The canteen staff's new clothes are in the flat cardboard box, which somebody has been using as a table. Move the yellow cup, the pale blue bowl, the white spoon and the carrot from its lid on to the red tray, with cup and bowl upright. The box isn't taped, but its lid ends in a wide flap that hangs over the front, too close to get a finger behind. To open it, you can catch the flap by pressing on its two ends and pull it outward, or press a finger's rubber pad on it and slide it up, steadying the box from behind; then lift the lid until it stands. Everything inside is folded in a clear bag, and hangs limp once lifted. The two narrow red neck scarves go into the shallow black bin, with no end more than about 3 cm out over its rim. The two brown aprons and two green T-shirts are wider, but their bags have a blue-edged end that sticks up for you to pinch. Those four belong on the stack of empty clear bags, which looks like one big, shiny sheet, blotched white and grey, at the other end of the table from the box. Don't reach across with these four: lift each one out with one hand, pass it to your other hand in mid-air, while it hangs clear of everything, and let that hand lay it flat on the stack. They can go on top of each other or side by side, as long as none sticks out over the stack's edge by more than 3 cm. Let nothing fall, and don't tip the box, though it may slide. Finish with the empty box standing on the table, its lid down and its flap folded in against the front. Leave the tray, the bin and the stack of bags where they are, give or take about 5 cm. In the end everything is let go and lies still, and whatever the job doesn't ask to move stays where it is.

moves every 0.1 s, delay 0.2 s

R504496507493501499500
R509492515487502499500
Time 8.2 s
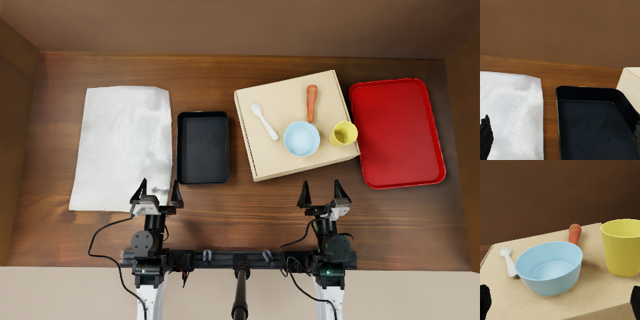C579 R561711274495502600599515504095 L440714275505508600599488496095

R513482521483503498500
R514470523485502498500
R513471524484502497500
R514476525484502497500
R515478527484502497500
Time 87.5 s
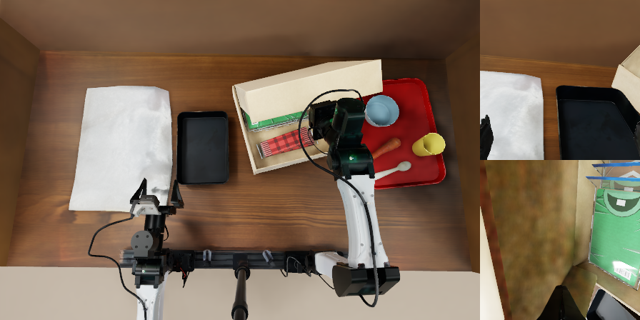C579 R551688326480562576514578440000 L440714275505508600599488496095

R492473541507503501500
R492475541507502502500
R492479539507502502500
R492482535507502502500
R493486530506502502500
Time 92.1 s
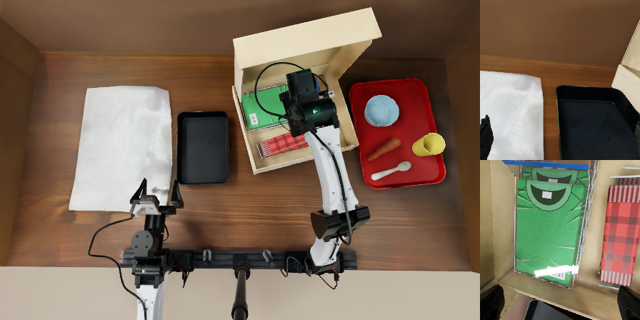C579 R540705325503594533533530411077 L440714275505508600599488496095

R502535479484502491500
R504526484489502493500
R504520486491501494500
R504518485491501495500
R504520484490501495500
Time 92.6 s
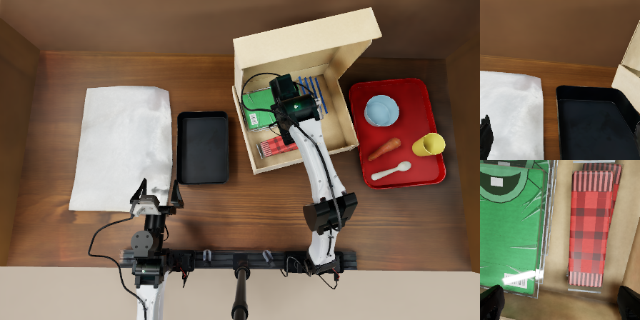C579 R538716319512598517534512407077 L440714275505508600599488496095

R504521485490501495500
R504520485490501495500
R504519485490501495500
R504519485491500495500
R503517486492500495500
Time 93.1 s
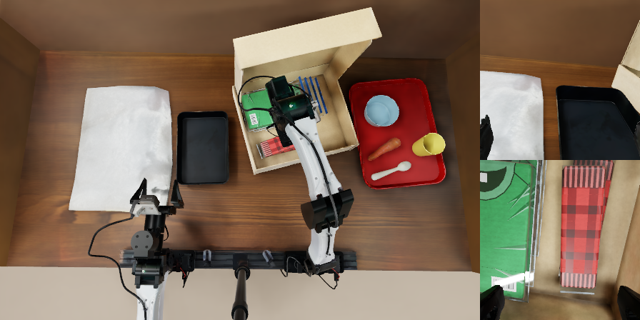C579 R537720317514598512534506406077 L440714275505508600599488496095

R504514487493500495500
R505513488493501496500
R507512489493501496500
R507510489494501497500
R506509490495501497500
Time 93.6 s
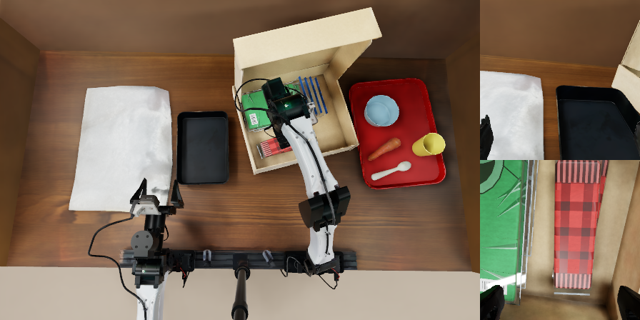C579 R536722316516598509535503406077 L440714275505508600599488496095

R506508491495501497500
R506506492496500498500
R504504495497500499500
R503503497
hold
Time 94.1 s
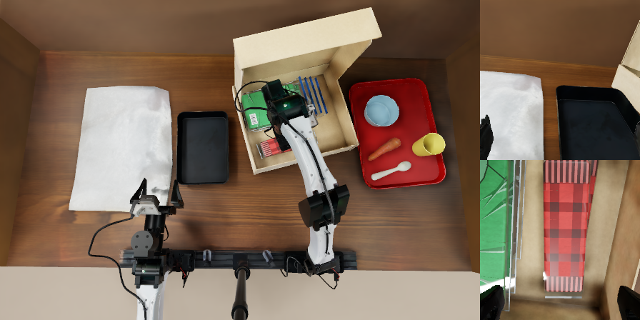C579 R537724314518598505534499406077 L440714275505508600599488496095

hold
hold
R503514500
R505528500
R507536500
R510533501
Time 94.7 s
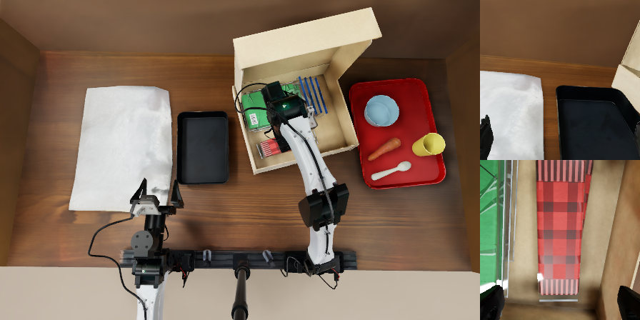C579 R538728313519598502534496406077 L440714275505508600599488496095

R509515502
R508511502
R506512505504499501500
R507514504503499501500
R506505504
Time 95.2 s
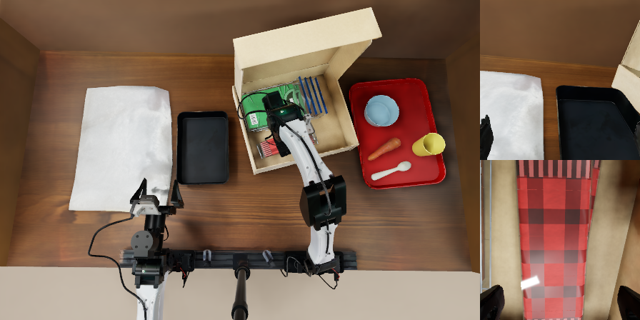C579 R540743312519598501534494406077 L440714275505508600599488496095

R506503505
R505505506503500501500
R505507504
R506506504
R505505504
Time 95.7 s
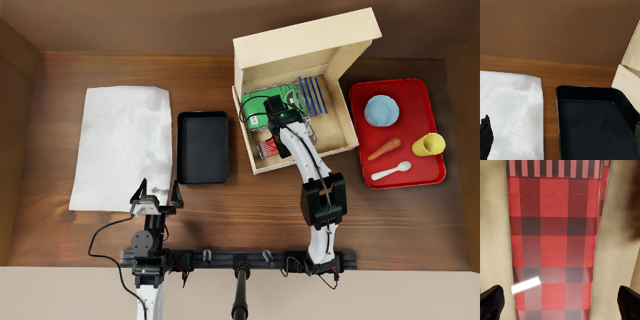C579 R541748312519598501534495406077 L440714275505508600599488496095

R505506504
R505507504
R505507504
R505505504
R504503503
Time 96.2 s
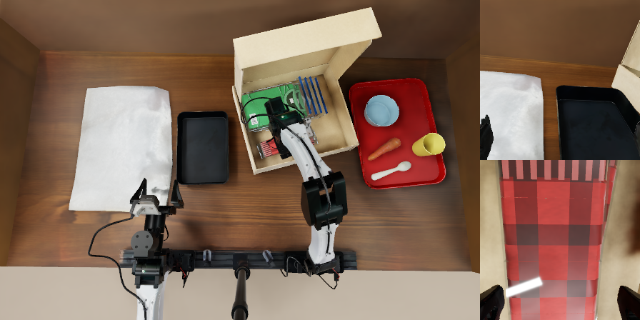C579 R542751312519598502534496406077 L440714275505508600599488496095

R503503503
R503502503
R503502504
R503502504
R503502502
R502501501
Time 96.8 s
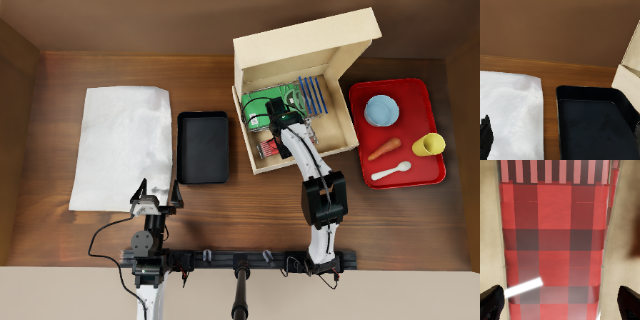C579 R542752313519598503534496406077 L440714275505508600599488496095

hold
hold
R500500501500500500462
R500500500500500500462
R500500500500500500482
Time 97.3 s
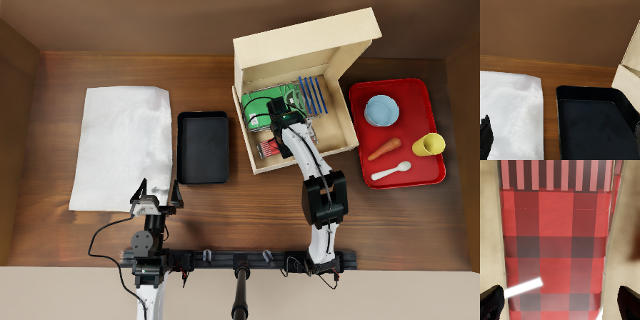C579 R543752313519598503535496406067 L440714275505508600599488496095

R500500500500500500483
R500500500500500500483
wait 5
R498480500
R496461500
R492443504
R488432512506500502490
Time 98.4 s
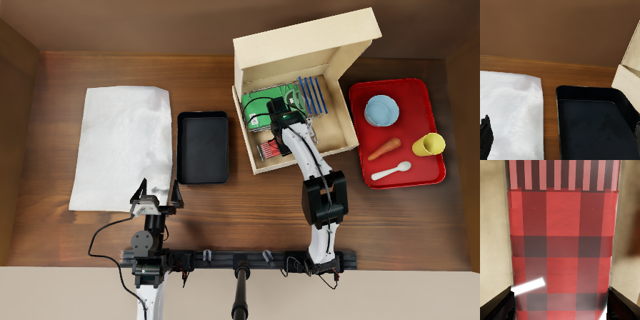C579 R543752312519598502535495406057 L440714275505508600599488496095

R481433511508498502490
R476437510508496503490
R463454505507490502490
R454470503506486502490
R451488499503482501490
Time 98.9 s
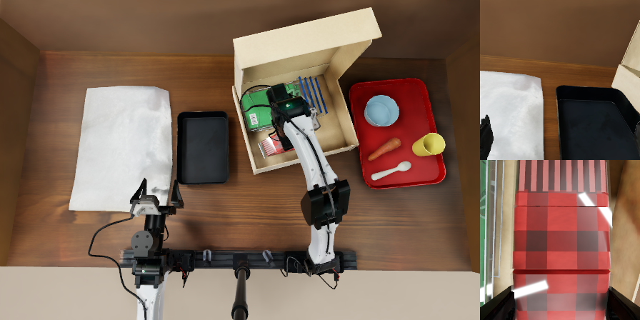C579 R540729313520598500537493407057 L440714275505508600599488496095

R452495497501481501490
R454495497501481501490
R453493497502481501490
R452492497502480502490
R451492496502480502490
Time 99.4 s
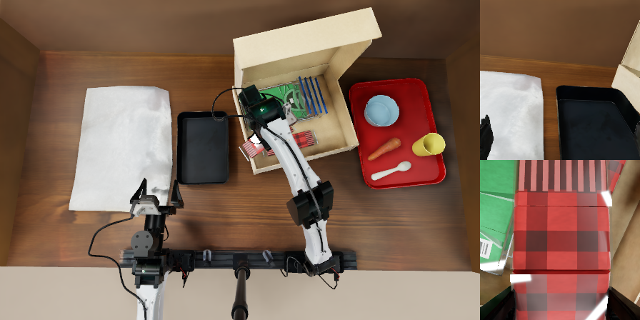C579 R523727313518598506556495418057 L440714275505508600599488496095

R452493496503480502490
R452493496504480503490
R452493495504480503490
R451493496505480504490
R451493495506480504490
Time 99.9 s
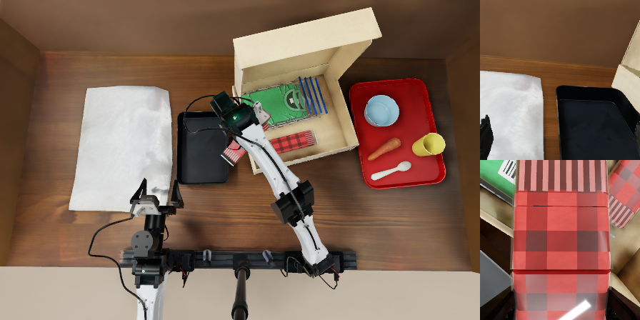C579 R504728312515598512575496435057 L440714275505508600599488496095

R452493494506479505490
R451492495507479506490
R450492495508479507490
R450494495508479507490
R450497493507479506490
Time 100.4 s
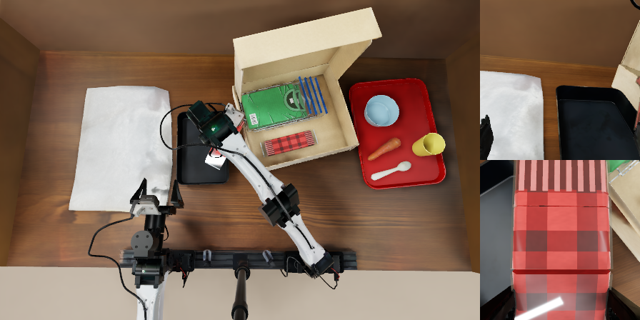C579 R487730311507598520590503456057 L440714275505508600599488496095

R452504491506478505490
R453509492505478504490
R460515490503479502490
R464522490502480500490
R469524491501483500490
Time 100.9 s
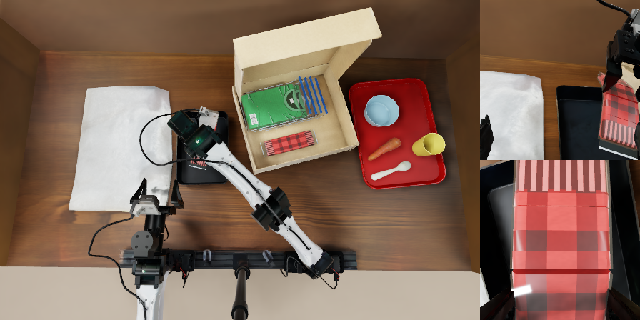C579 R471732312495595530597512478057 L440714275505508600599488496095

R476525489499485498490
R483526490498489498490
R485524492498492499490
R488511493498494500490
R489509492498496500490
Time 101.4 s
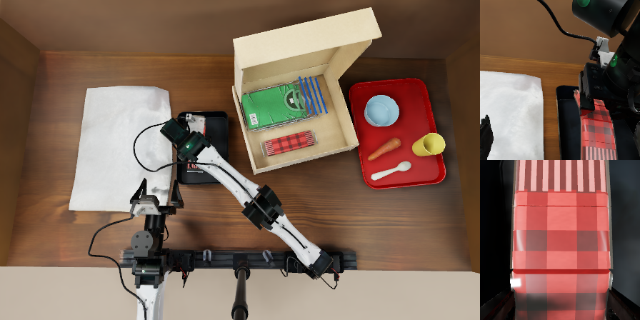C579 R462744311493595530600508497057 L440714275505508600599488496095

R488507493499497501490
R488504494500497503490
R487498494500497503490
R490499492499498502490
R490498492499498502490
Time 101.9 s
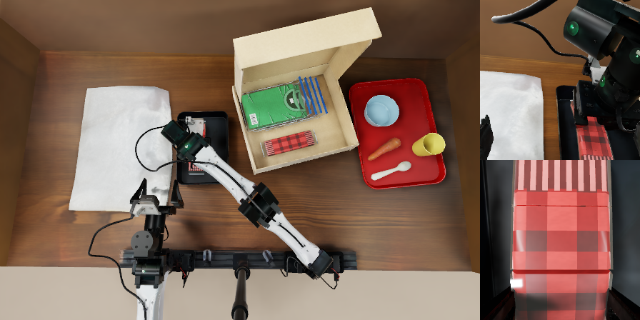C579 R462753311495596527600505499057 L440714275505508600599488496095

R489500493499498502490
R489502493499498502490
R488503494499498502490
R488500494500498503490
R488497494500498503490
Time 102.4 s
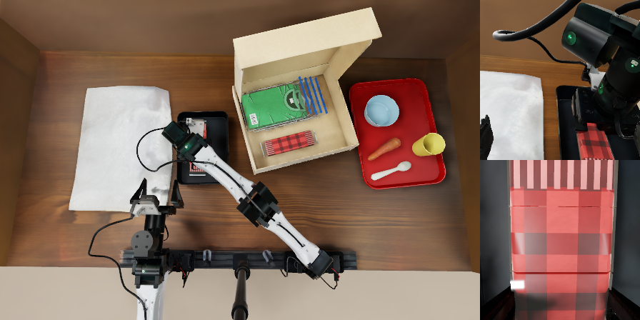C579 R462756310497597526600503500057 L440714275505508600599488496095

R489498493499498503490
R490498492499498502490
R490498492499498502490
R490498492499498502490
R490498492499498502490
R491498493
R492498494
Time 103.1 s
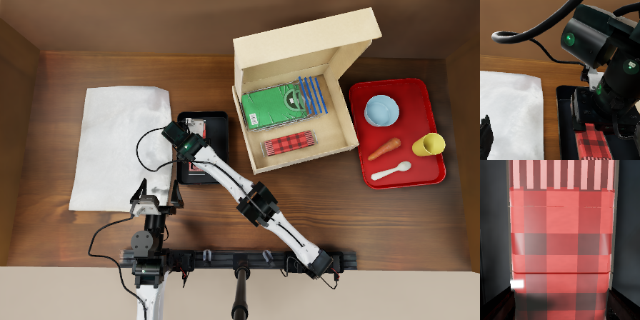C579 R462756310496596526600504500057 L440714275505508600599488496095

R495498497
R498498500
R500498501
R501498502
R501498502
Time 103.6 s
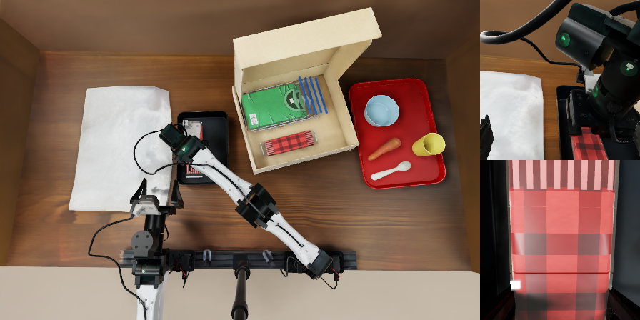C579 R459756308494597525600506502057 L440714275505508600599488496095

R501498502
R501498502
R501498502
R501499502
R501499502
hold
R501500501500500500514
R501500500500500500513
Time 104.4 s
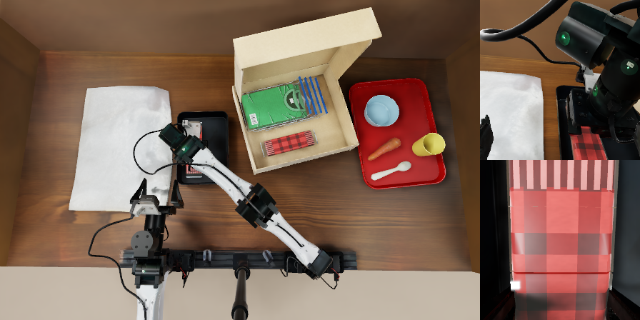C579 R459756308494597525600506502057 L440714275505508600599488496095

R501500500500500500510
hold
hold
hold
R502487495
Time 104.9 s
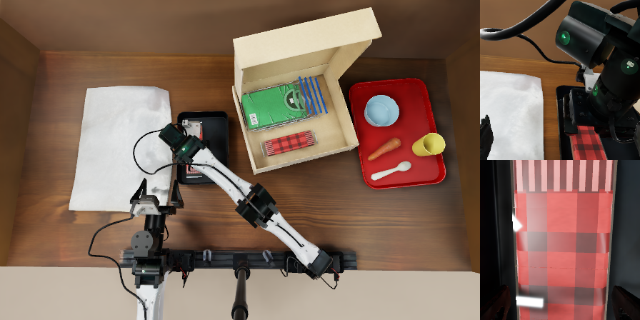C579 R459755308493597525600506502069 L440714275505508600599488496095

R503474492
R509461491500503500500
R510448494502506503500
R517443498504511504500
R527446500503516504500
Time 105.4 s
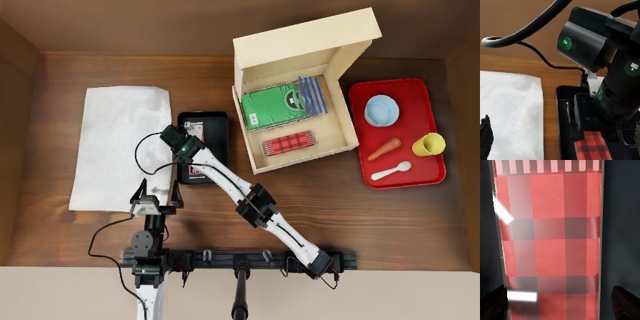C579 R462755306498598521600501501069 L440714275505508600599488496095

R535456501502519502500
R541466503501522501500
R545470506501523500500
R545470506501523500500
R544467505502523501500
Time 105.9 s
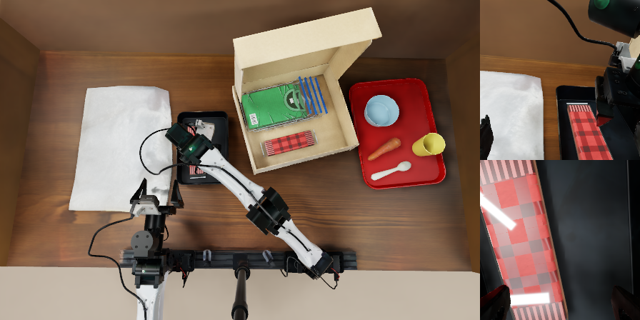C579 R470743303500598521599503486069 L440714275505508600599488496095

R543466504502523501500
R544467503502523500500
R544468504502523500500
R545472504502523500500
R545473505502523500500
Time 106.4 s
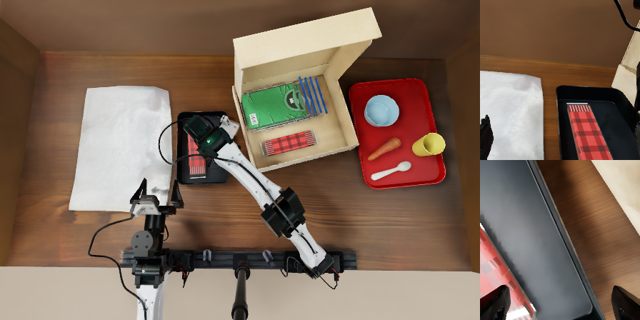C579 R486737303507598517592500460069 L440714275505508600599488496095

R546475506501523500505
R546478508501523499505
R546481509501523499500
R546484510501522499500
R545485510502522499500
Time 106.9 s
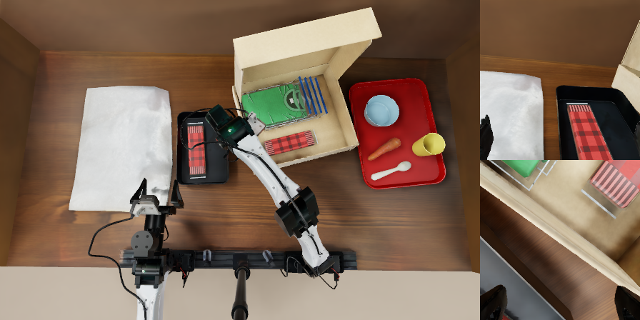C579 R505731305514598511575496434074 L440714275505508600599488496095

R545485510502522499500
R545486510501522499500
R545486511501521499500
R541486512502520499500
R534487512503518499500
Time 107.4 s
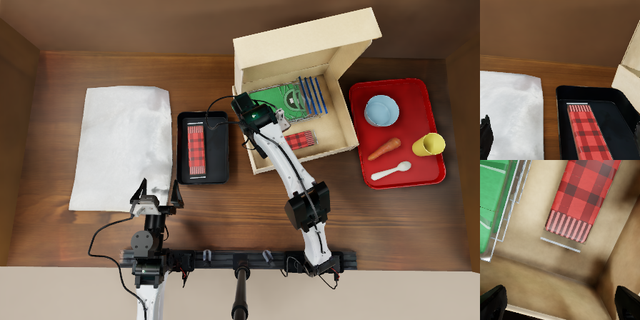C579 R520731309518598504556493418074 L440714275505508600599488496095

R527488511503515500500
R517491508502510499500
R515493507502508499500
R514496507501508499500
R516498507500508499500
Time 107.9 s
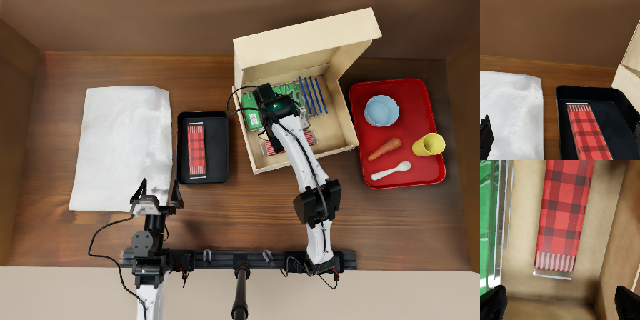C579 R533728312519598499537492408074 L440714275505508600599488496095

R516499507500508499500
R514500506500507499500
R512500505500506499500
R512499505500506499500
R512499505500506499500
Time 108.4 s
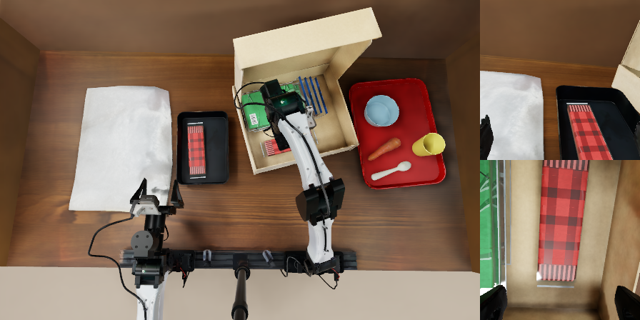C579 R537728313519598498531492405074 L440714275505508600599488496095

R510499504500505499500
R507500503500503499500
R505500502
R504500502
R504500502
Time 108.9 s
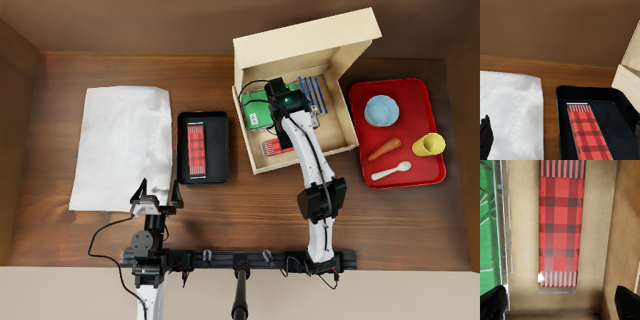C579 R540728314519598497526492404074 L440714275505508600599488496095

R504500502
R504499502
R504499502
R502499501
hold
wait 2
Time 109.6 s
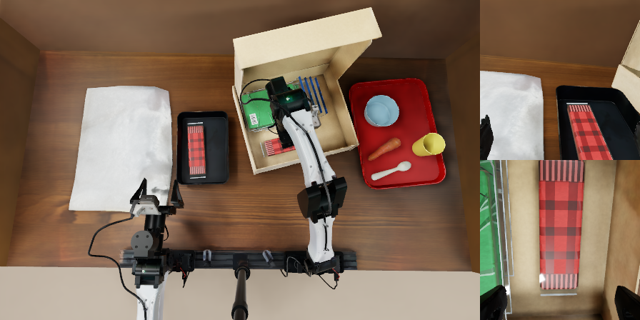C579 R541728314520598497525492403074 L440714275505508600599488496095

R503515500500501499500
R506529500
R510541496498502499500
R513541493498502500500
R509524494
R508519493
R505517496
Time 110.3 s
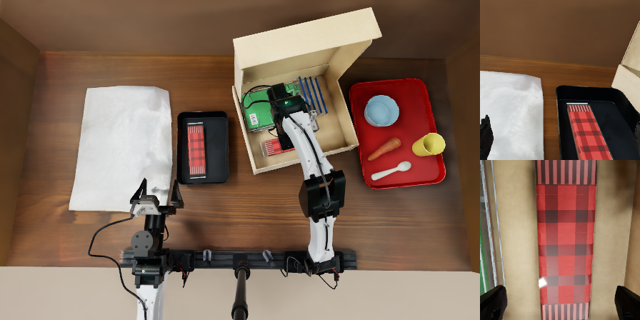C579 R543740316521598496523492403074 L440714275505508600599488496095

R506519494
R505510494
R504508495
R503509496
R504510495
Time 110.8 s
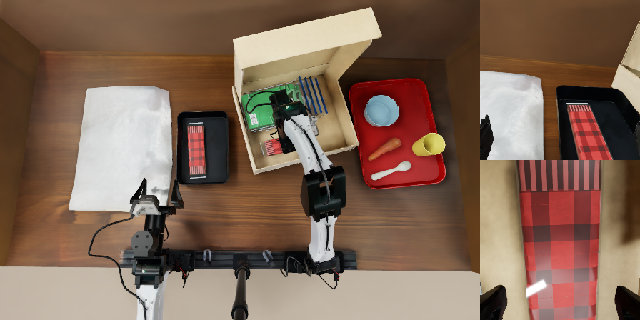C579 R545750315521598495520491403074 L440714275505508600599488496095

R504509494
R503508495
R503508495
R503509495
R503510494
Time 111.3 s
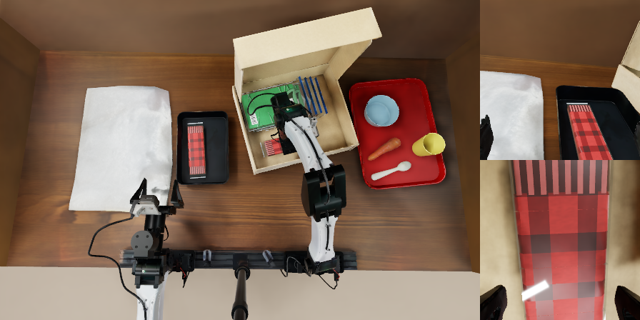C579 R546754315520598496520492402074 L440714275505508600599488496095

R503508494
R502506494498498500500
R502505494498498500500
R502505494498498500500
R501505494498498500500
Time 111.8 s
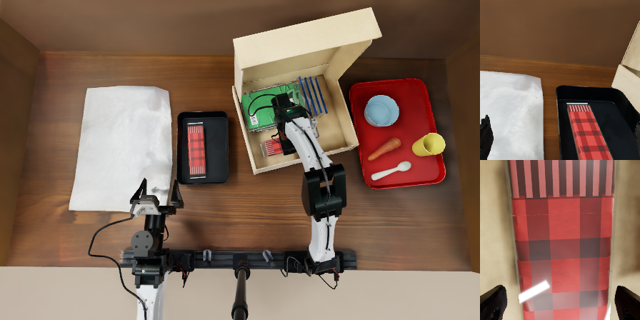C579 R547755315520598497520493402074 L440714275505508600599488496095

R501505494498498500500
R501503496
R501501498
hold
hold
hold
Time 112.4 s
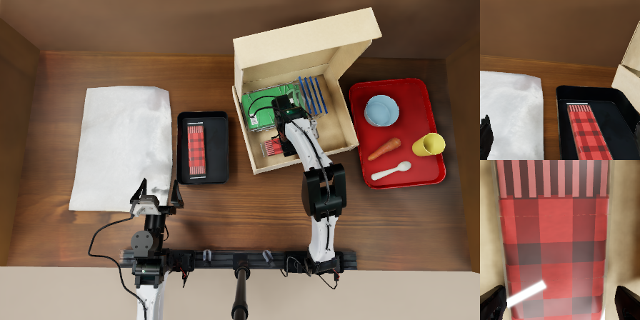C579 R547757313521598495521491403074 L440714275505508600599488496095

hold
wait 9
R499499500500500500466
R499499500500500500466
R499499500500499500483
R499499500500500500483
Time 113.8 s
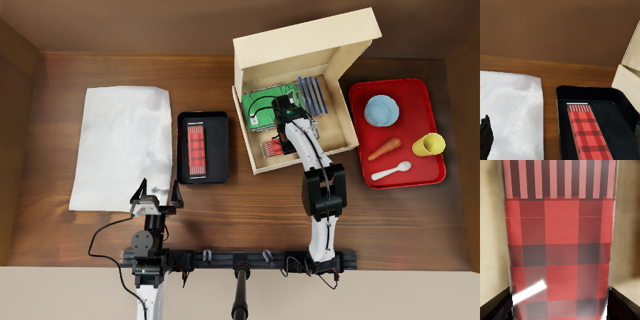C579 R547757313521598495522491403058 L440714275505508600599488496095

R499499500500500500482
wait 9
R498480501
R496461501
R494445505
R493436510506500501490
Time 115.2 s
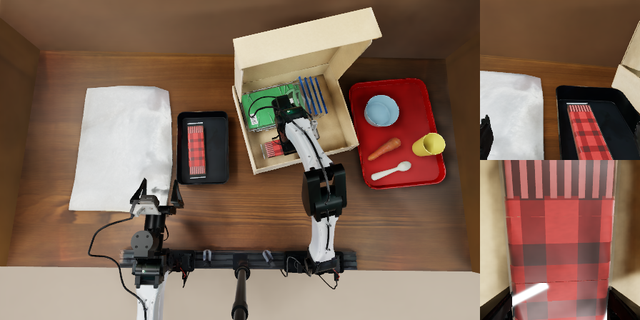C579 R548755312521597492522488403058 L440714275505508600599488496095

R490433510507500502490
R488433508507499502490
R477446506507493502490
R468459504507488502490
R460477500505481501490
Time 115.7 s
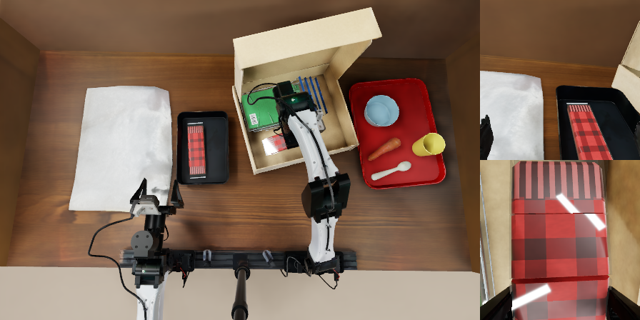C579 R546732313521598492523488404058 L440714275505508600599488496095

R457489497502478500490
R458496497501476499490
R460500498501475499490
R461505498500475498490
R461509498499475498490
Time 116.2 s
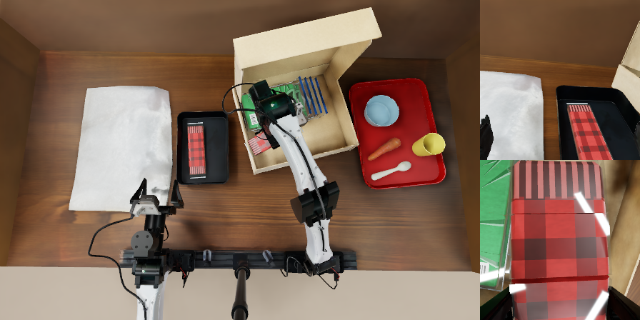C579 R529724312519598503546494412058 L440714275505508600599488496095

R459510501500475498490
R459512500500474497490
R459512500500474497490
R459511500501474498490
R460511500502474498490
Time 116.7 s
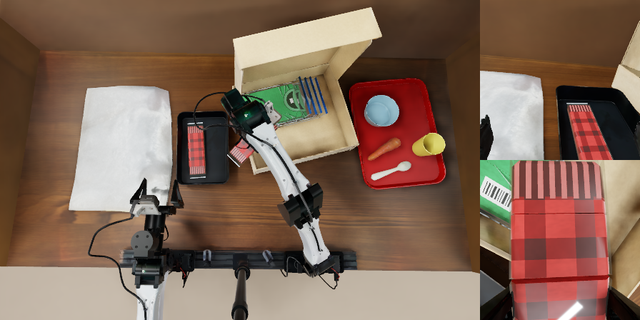C579 R511724311516598509572495431058 L440714275505508600599488496095

R460511500502474498490
R459513501502474498490
R459516500502473498490
R461522499502473497490
R462526499502473497490
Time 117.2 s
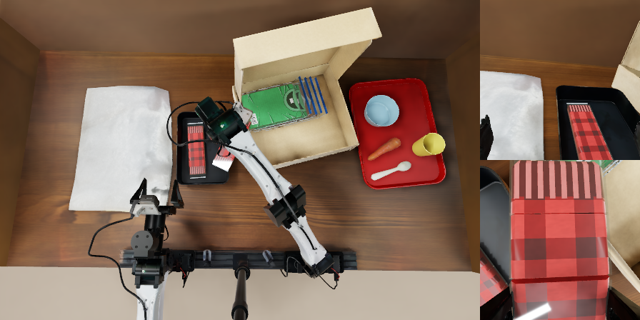C579 R496725310510598516589498455058 L440714275505508600599488496095

R467532499500474496490
R471536499499475495490
R478538500498479495490
R482538500498483495490
R488536499497488496490
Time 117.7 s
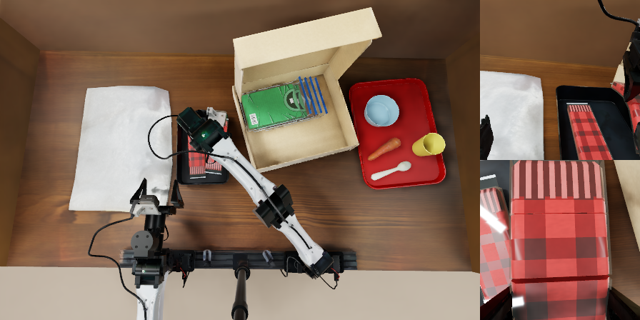C579 R481733309506598520599497486058 L440714275505508600599488496095

R491536499497491496490
R495528498497494497490
R498530497497496496490
R499532495497498496490
R500533495497498496490
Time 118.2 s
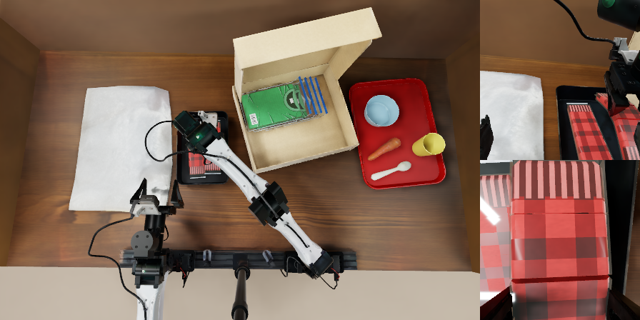C579 R477743310505598521600495500058 L440714275505508600599488496095

R501527494497498496490
R501523495497498497490
R500521495498499497490
R500521495498499498490
R500521496498499498490
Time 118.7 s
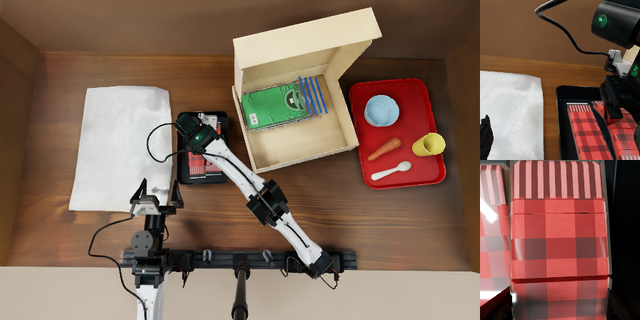C579 R476749310506598519600494501058 L440714275505508600599488496095

R501520495498499498490
R500516496
R501513495498498498490
R500508496
R499507497
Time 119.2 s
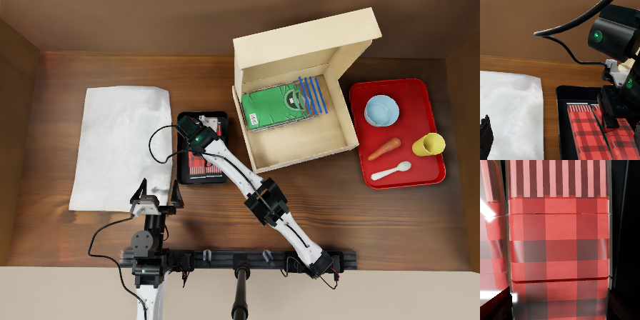C579 R477753310507598519600493501058 L440714275505508600599488496095

R499507497
R499507497
R499507497
R500507497
R500507497
R501505498
